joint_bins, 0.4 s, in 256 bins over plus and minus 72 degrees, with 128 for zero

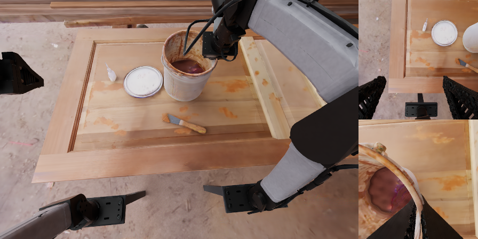R joints 17 112 108 -61 9 19, 458 -157 196, 44 -3 -90, -7 -100 0, 7. L joints 12 76 98 -84 6 9, 275 313 314, 47 0 -88, 1 -100 1, 94. Camera 67 1 558, 40 -6 -92, -8 -100 3

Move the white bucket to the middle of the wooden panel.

128 128 122 131 127 128 0 128 128 128 128 128 128 255
